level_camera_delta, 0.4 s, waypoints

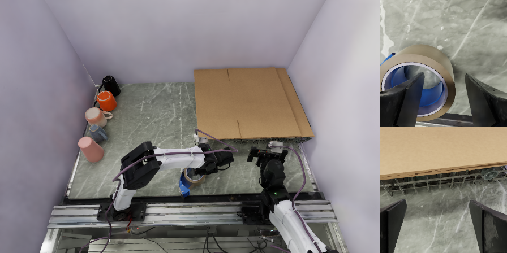R 329 843 432, 16 14 98, 99 -5 -16, 92. L 56 916 366, -8 89 45, 99 1 16, 62. Camera 956, 0 83 55, 100 0 0

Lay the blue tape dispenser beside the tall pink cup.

R500500500500500500501 L500501500500500500447
